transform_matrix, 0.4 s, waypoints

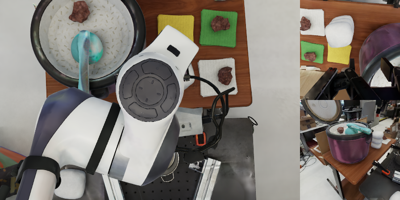R 432 26 282, 19 -4 -98, -14 99 -7, 47. Camera 328 50 1003, 7 -2 -100, 0 -100 2
matrix: -0.972 -0.139 0.190 0.432 -0.149 0.988 -0.043 0.026 -0.182 -0.070 -0.981 0.282; gripper: 0.047

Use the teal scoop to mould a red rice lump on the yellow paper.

matrix: -0.964 -0.016 0.266 0.404 -0.017 1.000 0.001 0.173 -0.266 -0.003 -0.964 0.273; gripper: 0.048
